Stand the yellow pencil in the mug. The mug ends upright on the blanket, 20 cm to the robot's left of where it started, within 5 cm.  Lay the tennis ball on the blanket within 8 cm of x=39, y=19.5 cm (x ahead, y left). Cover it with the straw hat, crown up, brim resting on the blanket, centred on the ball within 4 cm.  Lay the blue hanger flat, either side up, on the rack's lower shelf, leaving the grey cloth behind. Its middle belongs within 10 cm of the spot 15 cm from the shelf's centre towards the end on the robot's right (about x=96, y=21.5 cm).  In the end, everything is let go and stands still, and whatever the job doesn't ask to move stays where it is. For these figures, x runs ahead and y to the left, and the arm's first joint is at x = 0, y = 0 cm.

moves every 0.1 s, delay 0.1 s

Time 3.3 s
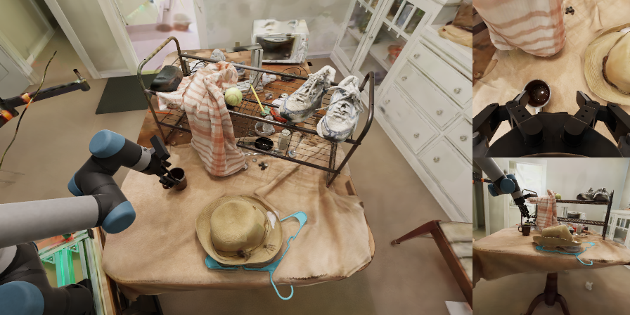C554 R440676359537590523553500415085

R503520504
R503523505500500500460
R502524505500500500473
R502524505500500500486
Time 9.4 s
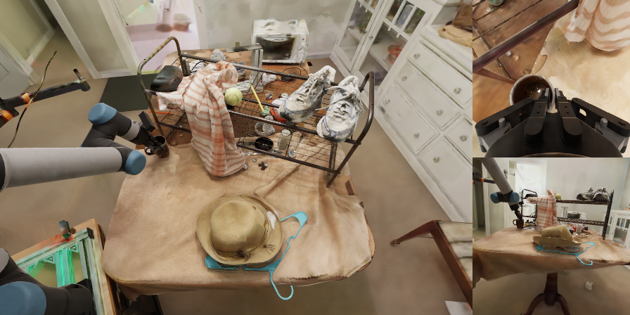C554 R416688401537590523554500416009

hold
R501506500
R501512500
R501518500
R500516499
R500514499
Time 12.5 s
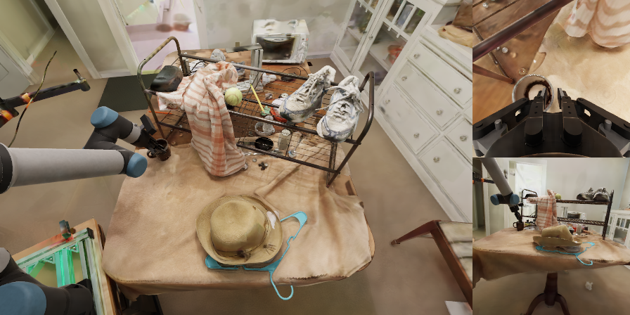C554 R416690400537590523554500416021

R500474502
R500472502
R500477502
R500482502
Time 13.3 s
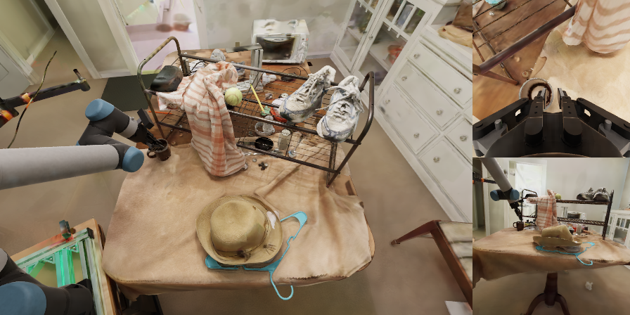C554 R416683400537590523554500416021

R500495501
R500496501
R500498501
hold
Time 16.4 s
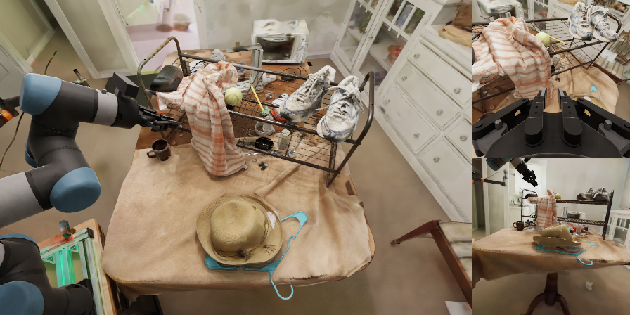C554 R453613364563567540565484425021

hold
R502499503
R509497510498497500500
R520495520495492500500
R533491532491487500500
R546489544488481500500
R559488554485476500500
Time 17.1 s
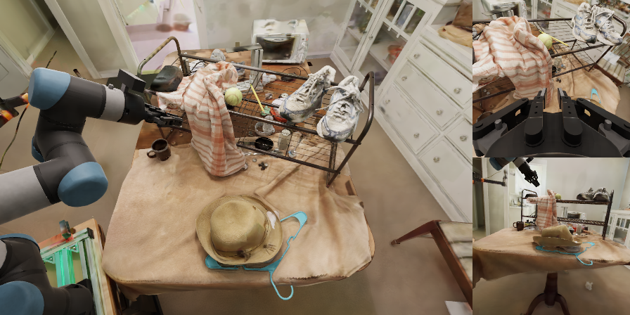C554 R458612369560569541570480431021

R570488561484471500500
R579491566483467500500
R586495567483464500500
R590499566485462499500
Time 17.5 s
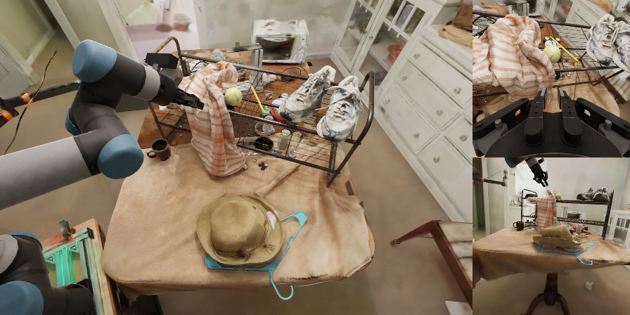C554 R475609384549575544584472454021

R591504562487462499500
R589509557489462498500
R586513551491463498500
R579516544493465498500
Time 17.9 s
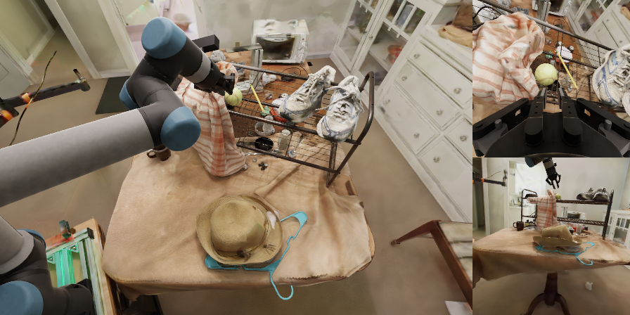C554 R496610399534580549594468486021

R571518536495468498500
R561518529497473498500
R549516522499478498500
R536513515500484499500
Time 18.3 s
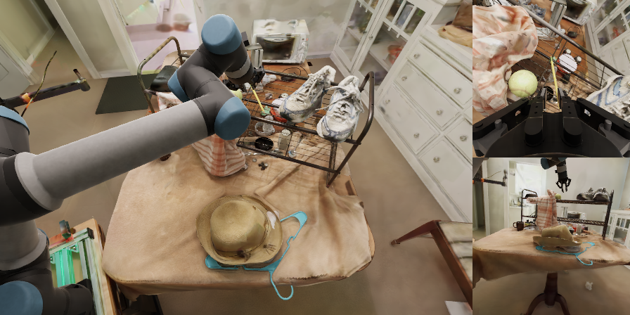C554 R513614407522582553594467512021

R524509509500490499500
R514505505500494499500
R508503503500497500500
R505501502
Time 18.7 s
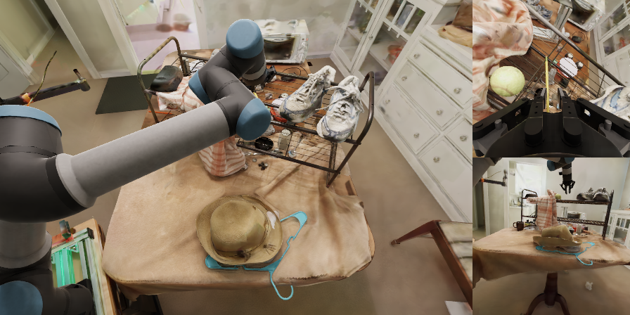C554 R518616409518582555592466519021

R503501501
R502500501
hold
hold
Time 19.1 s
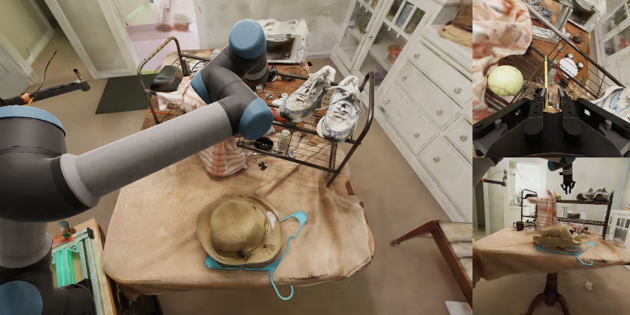C554 R518617409518582555592466520021

hold
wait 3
R500506501500499501500
R500512503499499503500
R500518504499498505500
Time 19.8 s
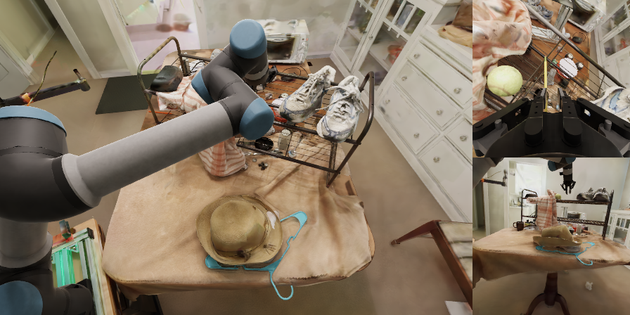C554 R518617410517582555592467520021

R500521505498498507500
R500523505498497508500
R500524506498497508500
R500519505499498506500
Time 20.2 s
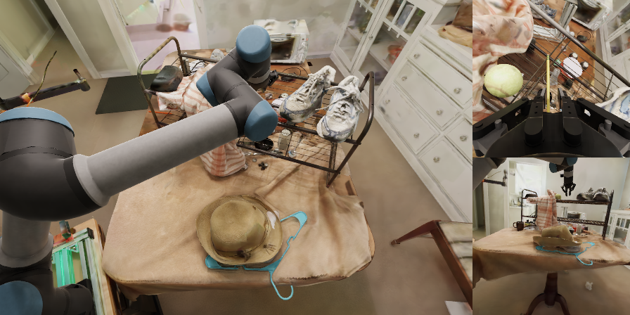C554 R518622411512583554593472523021

R501519504499499504500
R501519504
R501518504
R500517504
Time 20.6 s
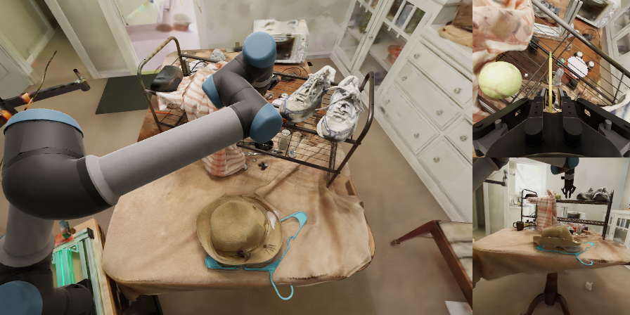C554 R519627412508584554594476524021

R500515503
R499513503
R499511503
R498509502
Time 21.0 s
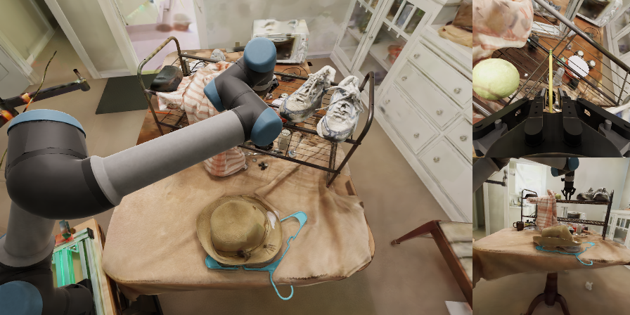C554 R519629412508584554594476523021

R498508502
R498506502500499500479
R498505502500499500479
R498504502500500500479
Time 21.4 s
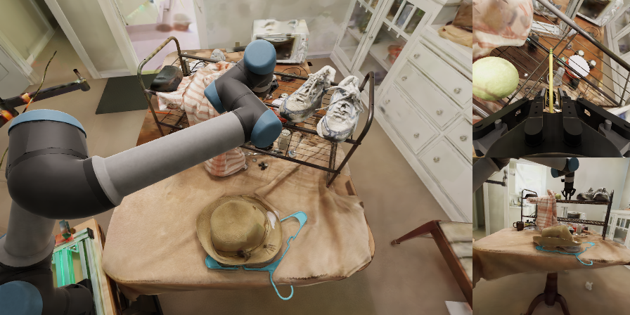C554 R519631412508584554594475524021

R498503501
R498503501500500501487
R498502501500500501493
R498502500499500501493
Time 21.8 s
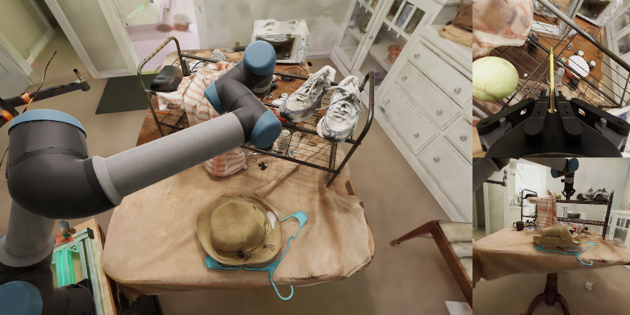C554 R519631413509584554594475524007

R498502500499500501493
R498502500
R499502500
R499502500
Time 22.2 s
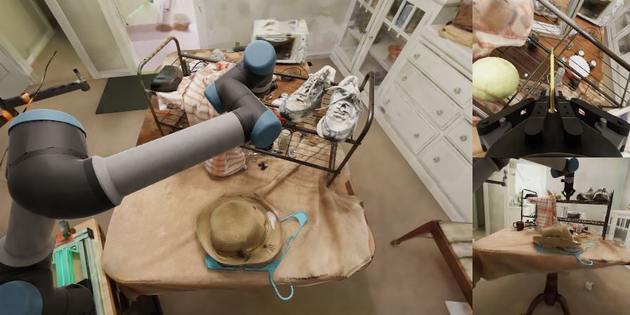C554 R519631413508584554594476524007

R499502500
R499496499
R499491498
R499485497
R499479496
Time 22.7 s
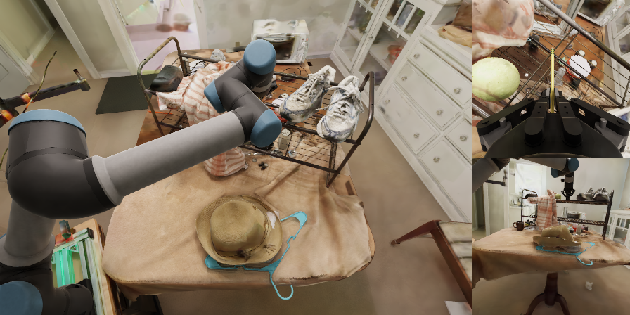C554 R519630412508584553594477524007

R500475495
R500471494
R500469494
R500469494
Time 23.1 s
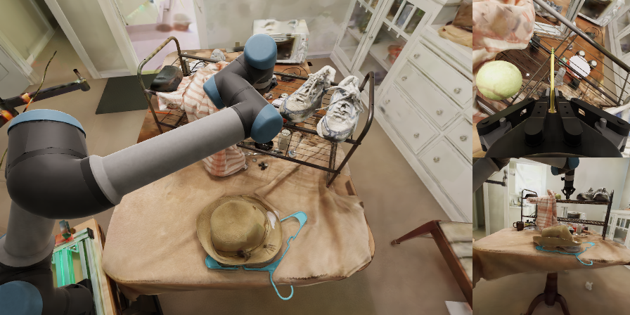C554 R518626412507585553594477524007

R500474495
R501480496
R501485497
R501488497
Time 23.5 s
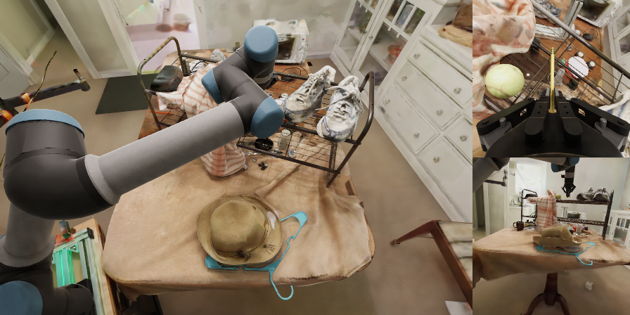C554 R518623411507585553594477524006

R501489498
R501490498
R501491498
R501493498
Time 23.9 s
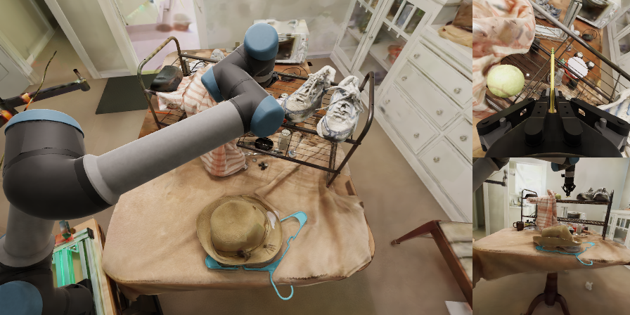C554 R518621411507584553594477524006

R500496499
hold
hold
R500502501
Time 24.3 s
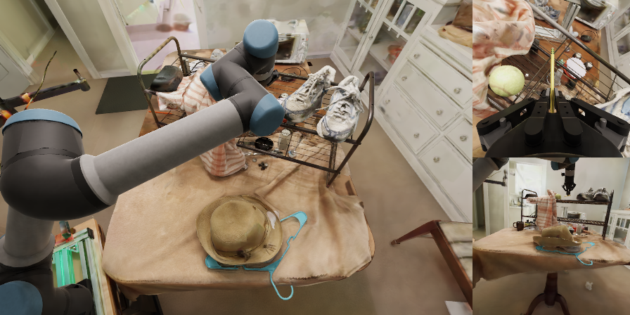C554 R518619410508584553594476524006

R500503501
R500503501
R500503501
R500503501
R500503500
R500503500
R500503500
R496498501501498499494
R487484503502495495494
R471463505504489488494
R449437507507482480494
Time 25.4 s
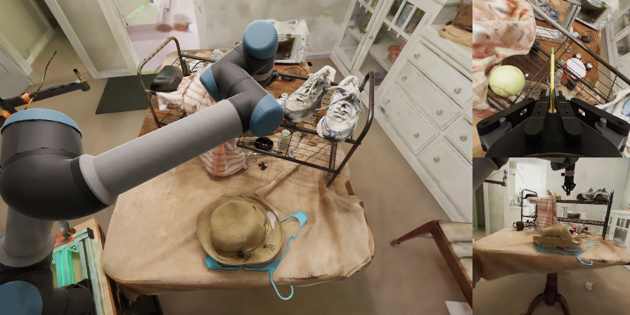C554 R517618411508584554593474526006

R426412506510475471494
R401392503512468463494
R416410501510474469494
R398402494511470463494
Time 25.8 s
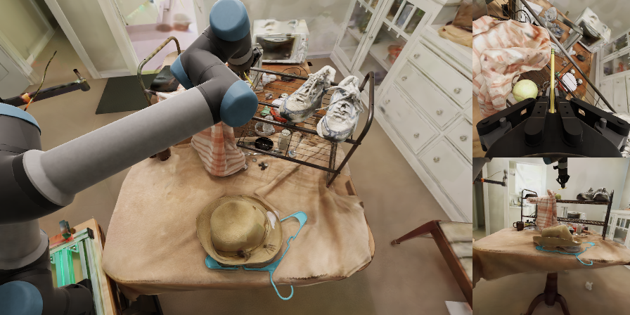C554 R500598413515576563577451541006

R423428493508478472494
R400417486510474464494
R422437487508480472494
R394425478510475463494
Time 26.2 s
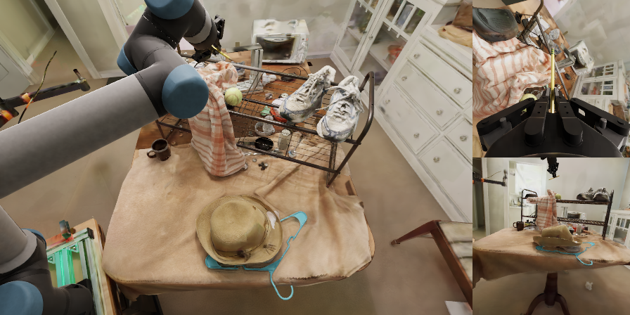C554 R479579411520566572551430550006

R417442481508481471494
R389432470510476462494
R413448475508481470494
R387442462510477461494
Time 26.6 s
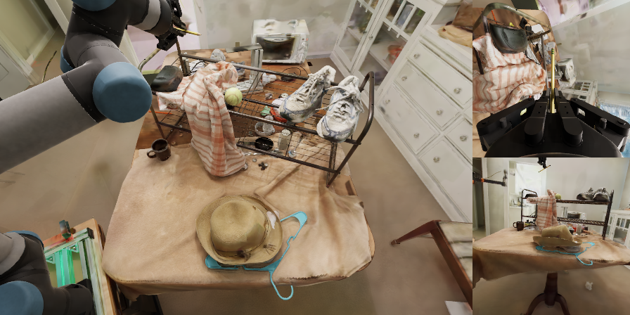C554 R456565406523555580521416551006

R412457469508482469494
R388453455510479460494
R413465464508484469494
R392464451510481461494
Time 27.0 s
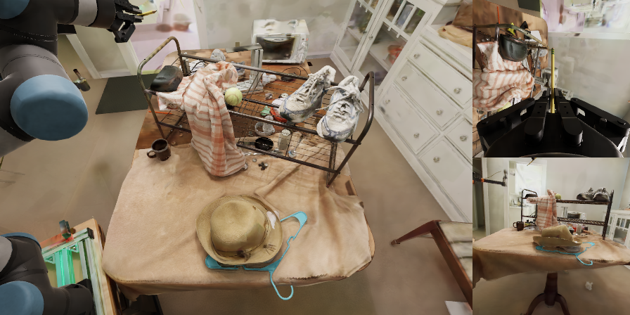C554 R432554398523542588487412545006

R379468441511480456494
R400475450509484463494
R393480442511484460494
R396487440511485460494
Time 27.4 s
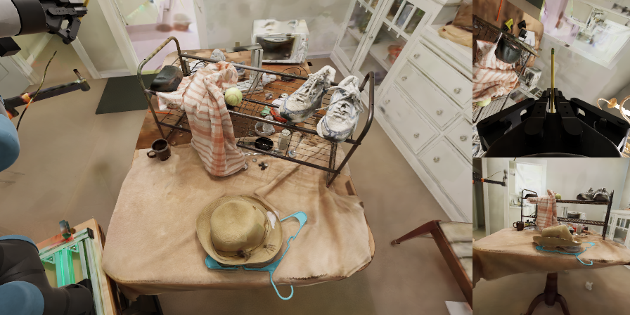C554 R407547386521528594453418534006

R399492439511486461494
R411496444510488465494
R431499455508491473494
R455500470506494482494
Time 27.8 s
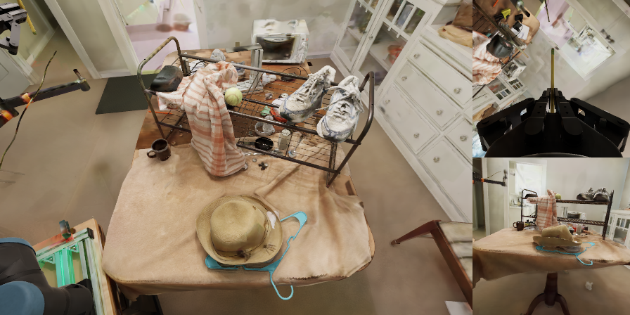C554 R384545372516514598427435521006

R473500482504496489494
R486500490502498494494
R492500495501499497494
R496499497
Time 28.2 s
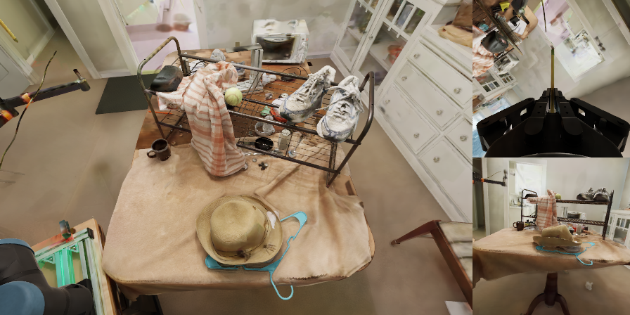C554 R378545368514510598421441517006

R497499498
R498499498
hold
hold
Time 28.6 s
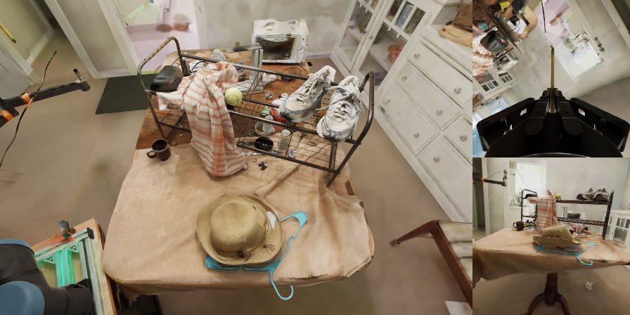C554 R377545368514509599421441517006

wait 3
R506506506499500499494
R519521519495500497494
R537545539490501494494
R556576560483500490494
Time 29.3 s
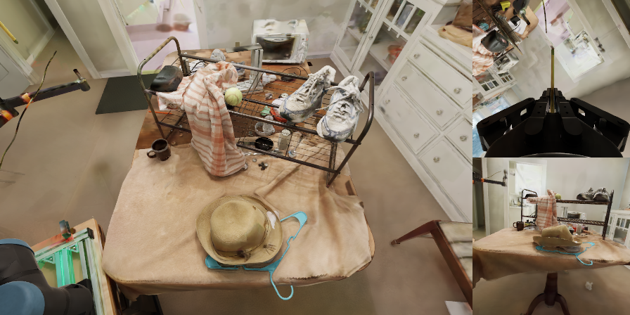C554 R380547370514511598420443518006

R570610579476499485494
R558595566479499487494
R560622572475497485494
R542594552481497489494
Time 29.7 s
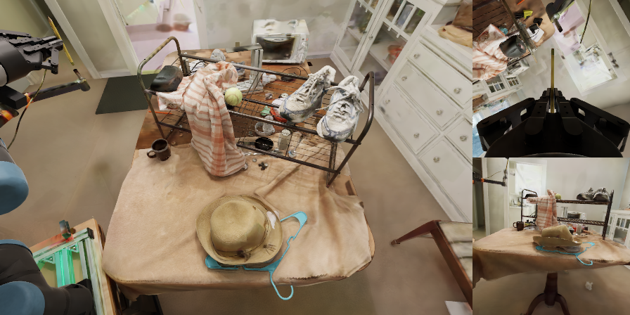C554 R395570387516527595415456527006

R545623558476495486494
R533596543482496489494
R535628549476493486494
R525600536482494489494
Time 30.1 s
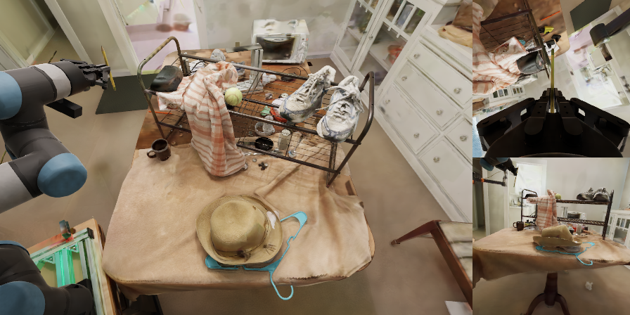C554 R405596399517541589410470531006

R524628538477491487494
R517599527482492490494
R515621527478490488494
R511631523477488488494
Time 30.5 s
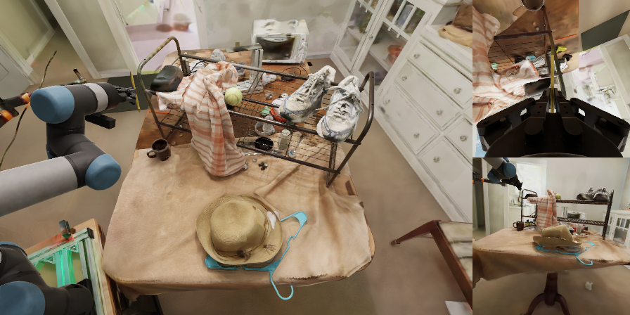C554 R411623408516555582406484529006

R508606517482490490494
R504602512483490491494
R502579507486491493494
R501556504490494495494
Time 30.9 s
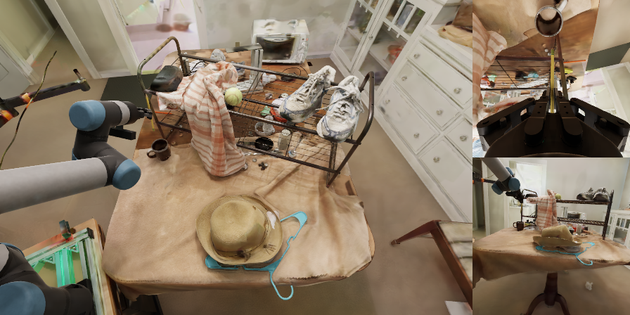C554 R413649412514566574402496522006

R500535502494496497494
R500520501497498498494
R500510501
R500505501
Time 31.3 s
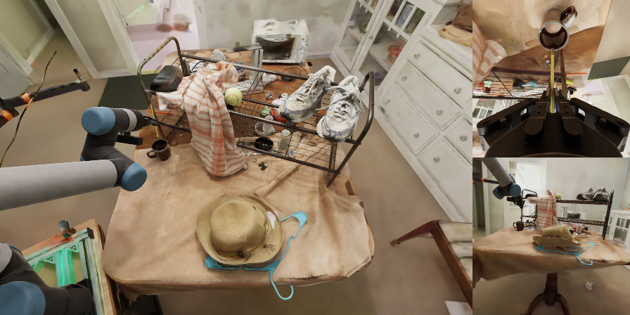C554 R413657412514569571402500519006

R499503501
R499502501
hold
hold
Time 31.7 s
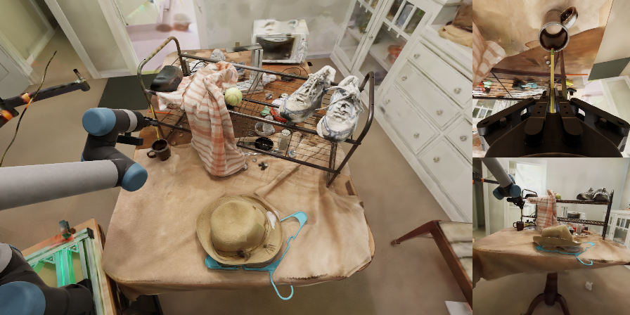C554 R413658412514569571402500519006

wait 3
R500505499
R500511499
R500517499
R500521499
R500523500
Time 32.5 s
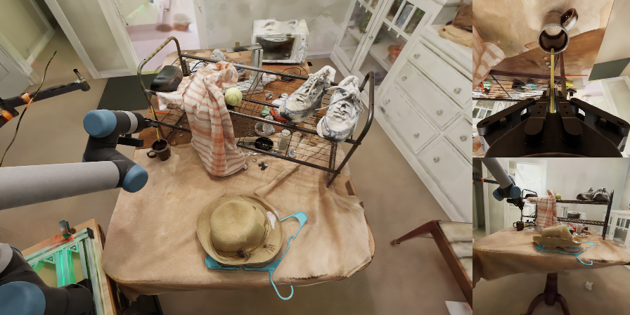C554 R413661412514569571402500519006

R500525500
R500525500
R500525499
R500525499
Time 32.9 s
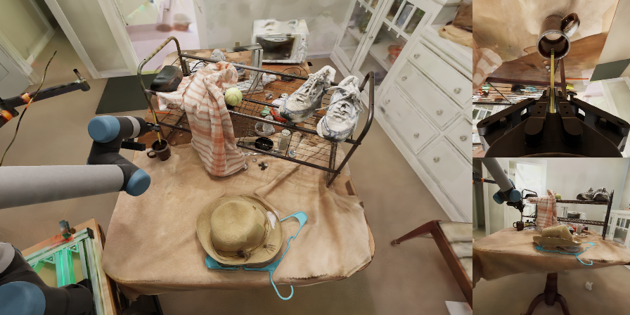C554 R413666412514569571402500519006

R499525499
R499525499
R499525500
R500525500
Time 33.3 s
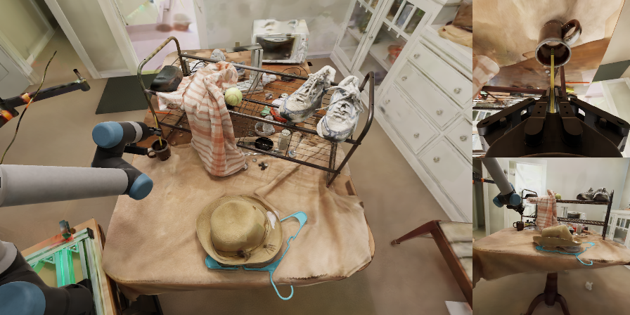C554 R412672412514569571402500519006

R500525500
R500525499
R499525499
R500523499
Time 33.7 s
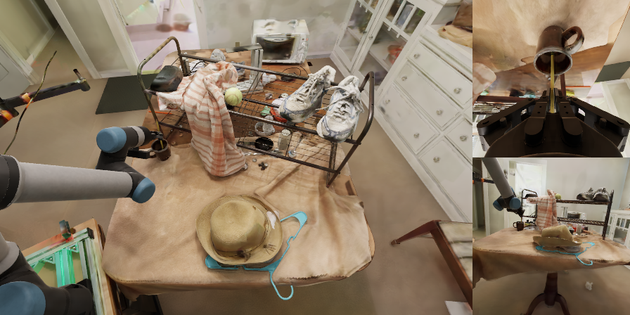C554 R412678412514569571402500519006

R500520500
R500514500500500501518
R500509500500500501518
R500505500500500500518
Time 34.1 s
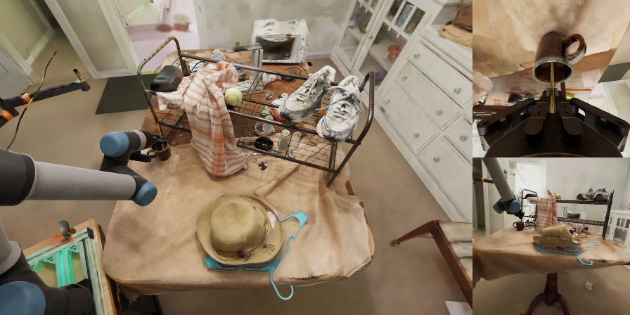C554 R412683412513569571402500519006

R500503500500500500518
R501501500500500500513
R501501500
hold
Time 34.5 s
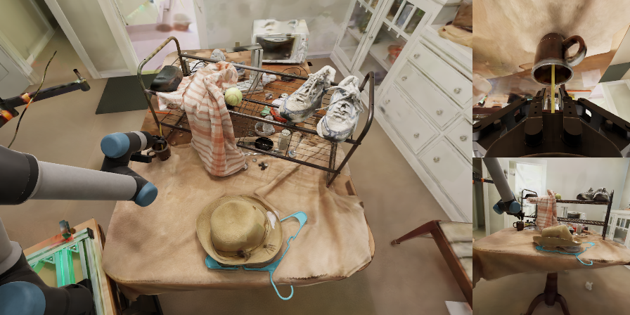C554 R412683412513569571402500518024

hold
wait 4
R499494497
R499489494
R498484491
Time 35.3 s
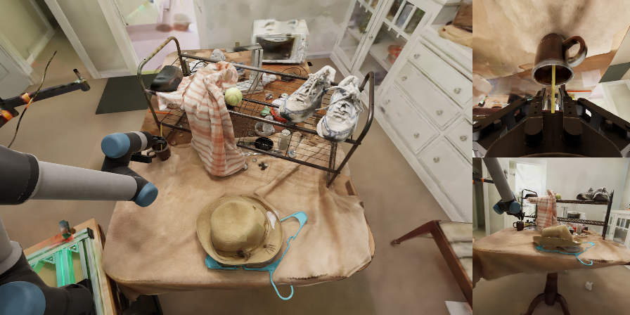C554 R412683412513569571402500518023

R498480489
R497478488
R498483490
R498482490500500500540
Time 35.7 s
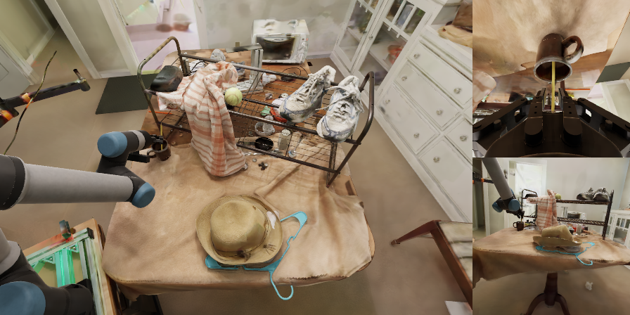C554 R412679409513570571402500518023

R498482489500500500540
R497480488500500500540
R497479488500500500540
R497478487500500500540
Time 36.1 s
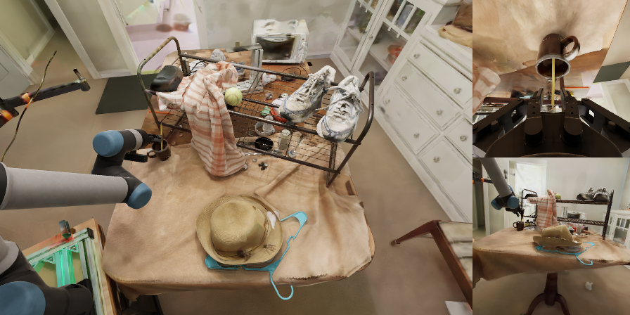C554 R411675407513570571402500518045

R498483490500500500533
R498487493500500500519
R499492496500500500514
R499495498500500500510
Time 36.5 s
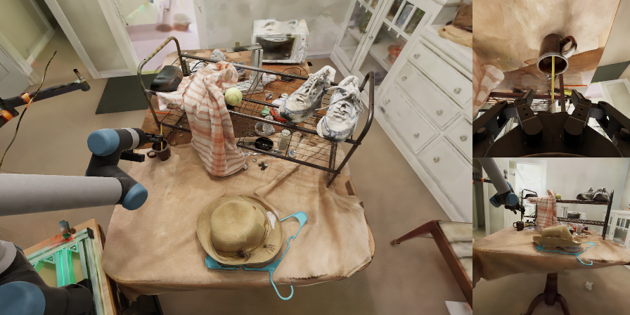C554 R411671405513570570402500518075

R499497499
R499498499
hold
hold
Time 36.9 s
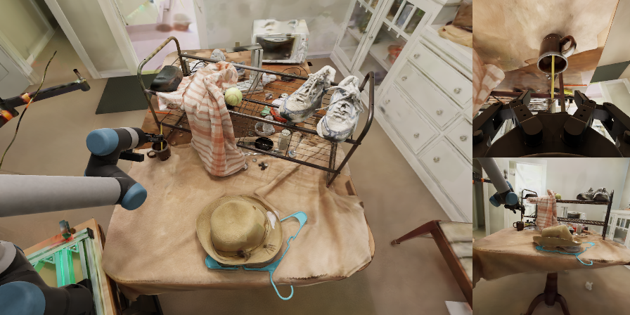C554 R411671404513570570402500518078

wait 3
R505497500500500499500
R518487497499499495500
R538471493497497491500
R560452486495495485500
